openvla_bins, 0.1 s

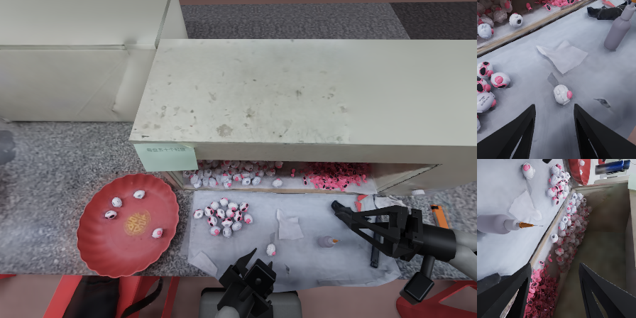R 252 135 407, -83 -11 55, -36 -64 -68, 52. L 53 237 456, 52 -36 77, 78 57 -26, 42. Camera 538, -1 -43 -90

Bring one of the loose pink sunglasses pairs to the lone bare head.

126 123 140 107 133 147 124 131 128 130 128 130 128 98
